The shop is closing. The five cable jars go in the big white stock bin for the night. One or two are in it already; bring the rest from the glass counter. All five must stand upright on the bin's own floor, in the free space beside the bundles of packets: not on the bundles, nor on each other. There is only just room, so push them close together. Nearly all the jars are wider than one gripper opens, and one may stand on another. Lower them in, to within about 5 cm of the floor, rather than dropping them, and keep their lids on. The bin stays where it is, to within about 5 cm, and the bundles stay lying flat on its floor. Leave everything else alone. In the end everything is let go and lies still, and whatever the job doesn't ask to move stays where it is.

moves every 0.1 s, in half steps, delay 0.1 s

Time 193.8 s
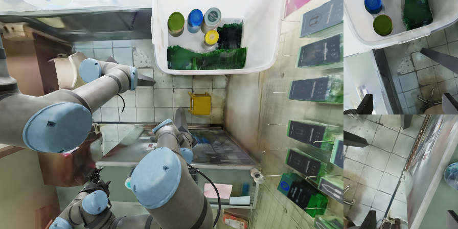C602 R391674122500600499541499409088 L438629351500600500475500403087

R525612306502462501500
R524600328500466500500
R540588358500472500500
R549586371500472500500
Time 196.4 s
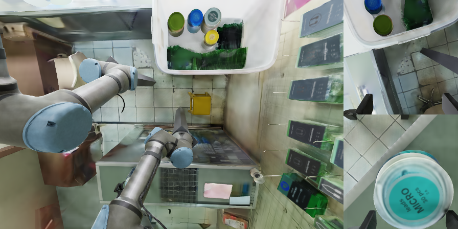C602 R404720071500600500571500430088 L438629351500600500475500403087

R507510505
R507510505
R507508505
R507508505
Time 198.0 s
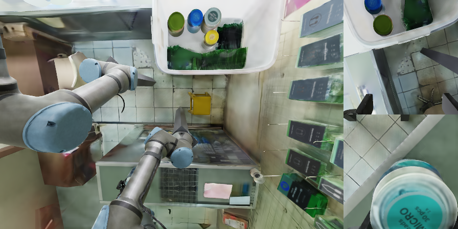C602 R407723075501600500571500430088 L438629351500600500475500403087

R505498504
R505498504
R504498502
R502498501499500502473
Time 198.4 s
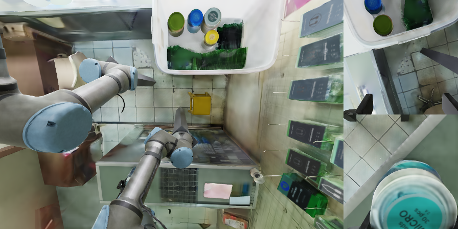C602 R407723075501600500571500430088 L438629351500600500475500403087

R500498500499500502473
R500498500500500500474
hold
hold
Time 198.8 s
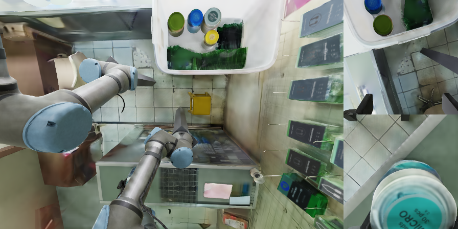C602 R408722075500600500571500430086 L438629351500600500475500403087

hold
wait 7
R500490500
R500480500
R501450503
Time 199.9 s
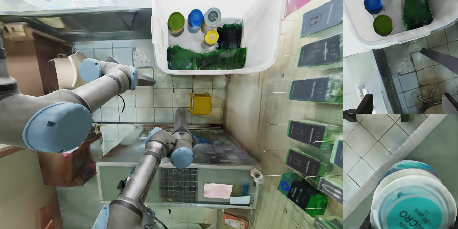C602 R408722075501600500571500430086 L438629351500600500475500403087

R500430504499502502490
R507406529499510502490
R511398550499518502490
R522402581500526500490
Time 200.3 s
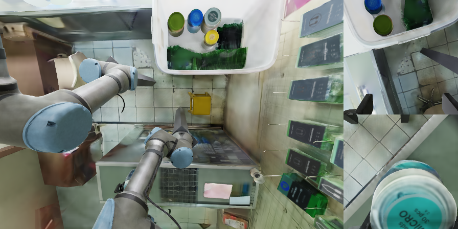C602 R409709079500600500569500428086 L438629351500600500475500403087

R525414594500530500490
R528424606500534500490
R526422605500534500490
R527424608500534500490
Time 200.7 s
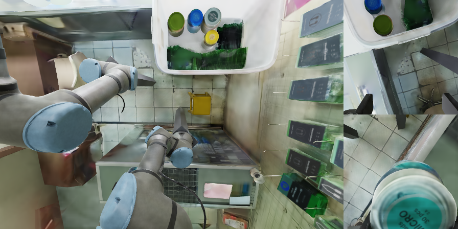C602 R413693096500600500554500416086 L438629351500600500475500403087

R527424608500534500490
R527424608499536502490
R528424606500536500490
R528424606500534500490
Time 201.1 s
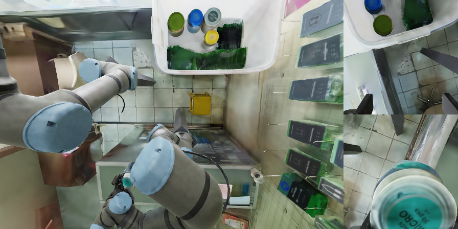C602 R418679115500600500535500406086 L438629351500600500475500403087

R528424606500534500490
R526422605499534502490
R528424606499534502490
R528424606500534500490
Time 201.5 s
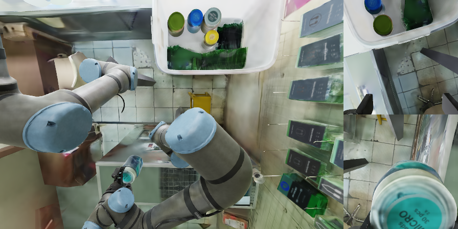C602 R424666135500600501514501401086 L438629351500600500475500403087

R528422606500534500490
R526422605500534500490
R528422606499534502490
R528424606499534502490
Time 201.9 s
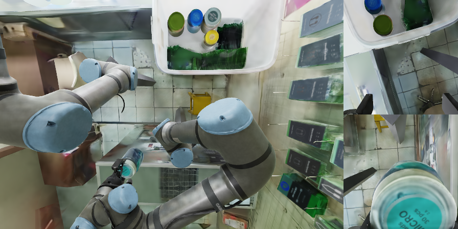C602 R429652154500600501492501400086 L438629351500600500475500403087

R527422608500536500490
R523430597500532500490
R524436586500528500490
R519452567500520500490
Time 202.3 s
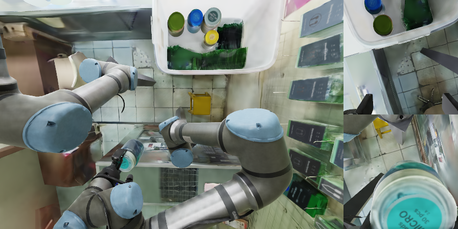C602 R434638173500600501471501404086 L438629351500600500475500403087

R515458557500518500490
R508474536500512500490
R505482524500508500490
R502492510
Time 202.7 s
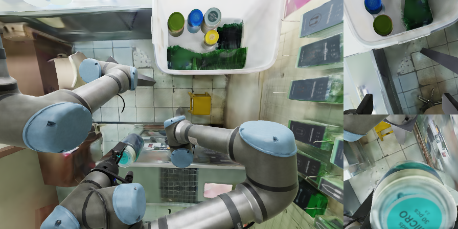C602 R436632182500600501462501408086 L438629351500600500475500403087

R500496504
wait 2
R500500504500504500490
R503502512497514501490
R508504527497530501490
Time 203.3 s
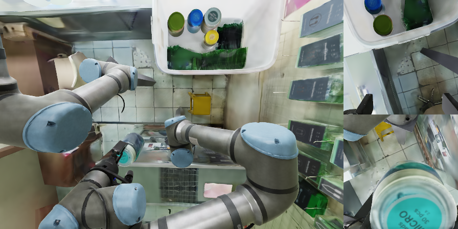C602 R437631184500600501460501409086 L438629351500600500475500403087

R515506541497548501490
R522508555499562502490
R529510565497574501490
R536512572497584501490
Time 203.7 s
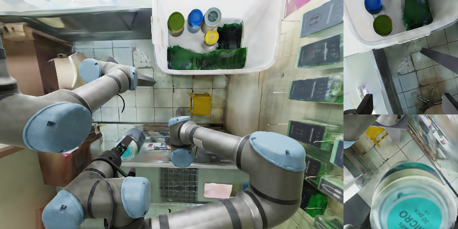C602 R439632192499600499434499425086 L438629351500600500475500403087

R545512578497594501490
R555514580497600501490
R563514582497606503490
R571516578497608503490
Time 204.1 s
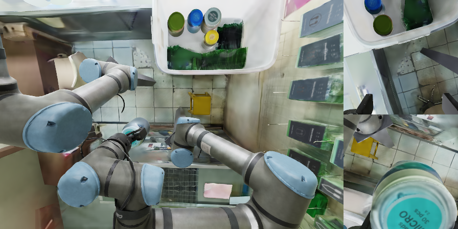C602 R448634206498600499403497476086 L438629351500600500475500403087

R576516576497608503490
R581514570497606501490
R584514563497604501490
R584514552497600501490
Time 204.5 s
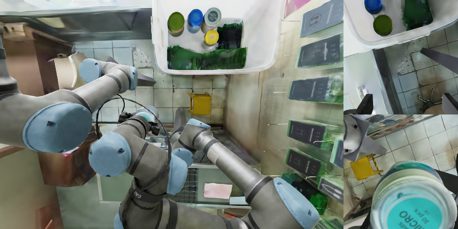C602 R462637220495600499410496543086 L438629351500600500475500403087

R583514545498592504490
R576510535498582504490
R569510528499572502490
R557506520497558501490
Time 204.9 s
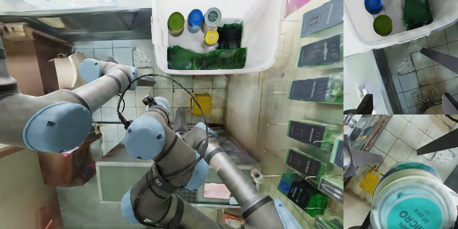C602 R477639228494600501447496585086 L438629351500600500475500403087

R542508514497544501490
R525504508499526502490
R509502504500512500490
hold
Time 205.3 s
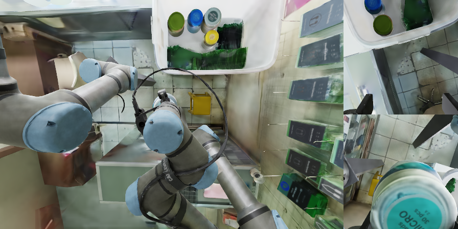C602 R484640230494600502470496595086 L438629351500600500475500403087

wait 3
R498500506502502501490
R490498522501508503490
R482498547499516502490
R474502576497524501490
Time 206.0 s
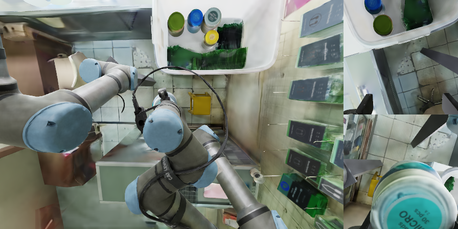C602 R483640233493600503474496596086 L438629351500600500475500403087

R467508601500530500490
R465518626499536502490
R468530650499542502490
R476548671499548502490
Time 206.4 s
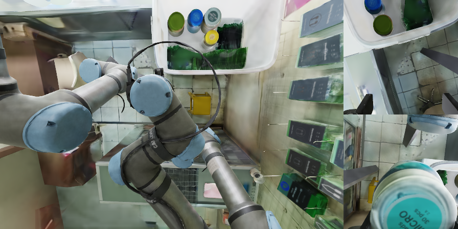C602 R477641252493600503493496600086 L438629351500600500475500403087

R487568686499552502490
R502590697499554502490
R519612702498556504490
R536634699498556504490
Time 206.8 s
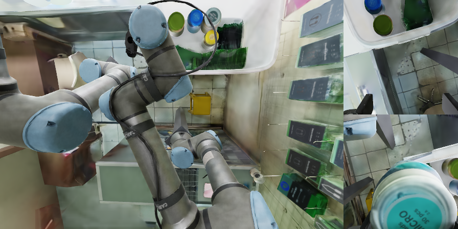C602 R476655286493600505526497597086 L438629351500600500475500403087

R555654691498556504490
R570670676499556502490
R584680658501554503490
R594684636501550503490
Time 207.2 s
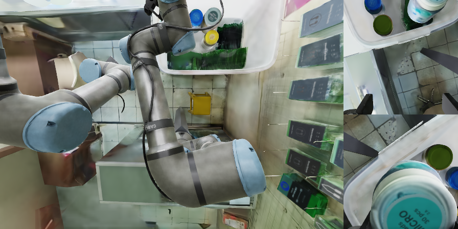C602 R486683321494600507558498582086 L438629351500600500475500403087

R599682615498546504490
R594672591498542504490
R586654568499536502490
R573628547499530502490
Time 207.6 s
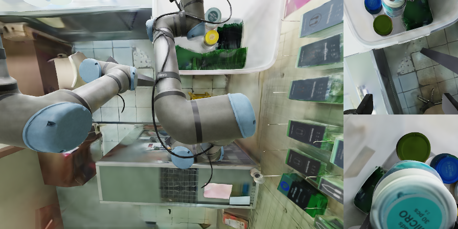C602 R503715341494599509579499562086 L438629351500600500475500403087

R558598532499522502490
R537560516499514502490
R515528506
R504506502
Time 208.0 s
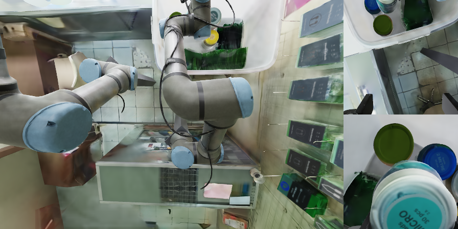C602 R512731346494599509586500551086 L438629351500600500475500403087

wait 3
R500510500
R501520498
R501530498498500499490
R502532496
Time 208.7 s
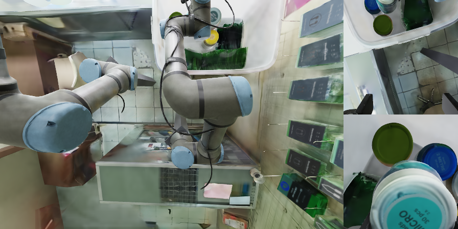C602 R513734346494599509586500551086 L438629351500600500475500403087

R501534498
R500534500499500497490
R501536498
R501534498
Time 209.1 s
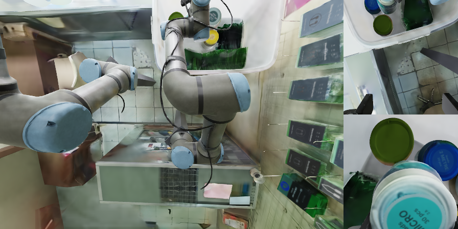C602 R513740346495600508586500551086 L438629351500600500475500403087

R500532500
R499534497
R499534497
R500534500
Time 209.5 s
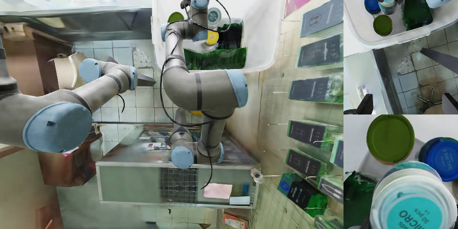C602 R513745346496600508586500551086 L438629351500600500475500403087

R500536500
R500534500
R500532500
R500532500
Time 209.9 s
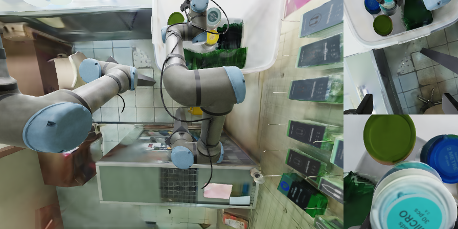C602 R513751346496600508586500551086 L438629351500600500475500403087

R500534500
R500534500
R500534500
R500534500
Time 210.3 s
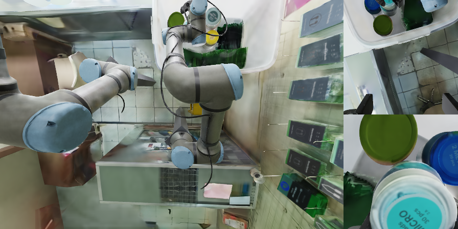C602 R513757346496600508586500551086 L438629351500600500475500403087

R500534500
R500534500
R500532500
R500532500
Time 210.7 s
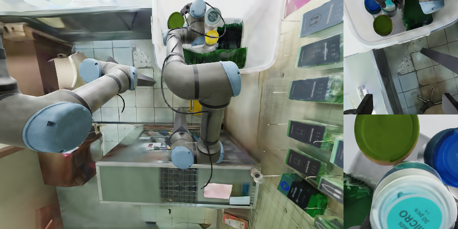C602 R513764346496600508586500551086 L438629351500600500475500403087

R500532500
R500532500
R500530500
R500528500
